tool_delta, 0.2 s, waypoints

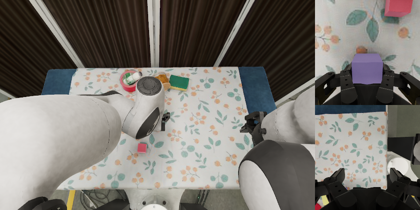R 232 467 72, 1 100 -1, -3 -1 -100, 85. L -27 737 231, 1 100 -1, -100 1 0, 47. Camera 773, -1 92 39, 100 2 0

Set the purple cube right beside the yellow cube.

L501500495500500499529
